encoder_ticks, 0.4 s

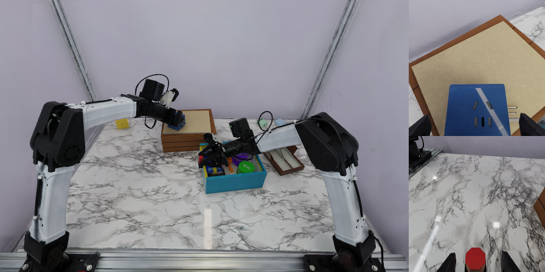R joints 34 126 78 8 -58 -35, 346 -1 97, -13 93 -34, 99 14 0, 41. L joints -26 122 103 -21 3 2, 532 129 166, 67 -38 -64, -50 -87 0, 89. Camera -180 1 658, 76 -1 -64, 0 -100 1
2430,3479,2935,2139,1384,1650,41,1756,3438,3215,1811,2084,2074,89

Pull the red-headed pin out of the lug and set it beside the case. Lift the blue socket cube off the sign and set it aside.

2430,3479,2935,2140,1384,1652,5,1754,3438,3215,1811,2084,2074,49
